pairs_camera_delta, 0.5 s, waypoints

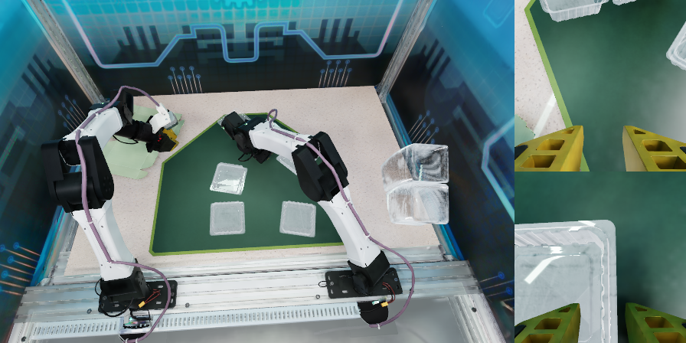R 19 -80 997, 28 2 96, 72 66 -22, 29. L -271 -102 915, 65 14 75, 40 77 -50, 27. Camera 824, 0 -53 -85

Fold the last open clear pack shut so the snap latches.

R: position x=+3 y=-1 z=+8 rotation rx=-0.6 ry=-0.2 rz=-0.1 grip=-3 | L: rotation rx=-0.3 ry=-0.3 rz=+0.6 grip=+1
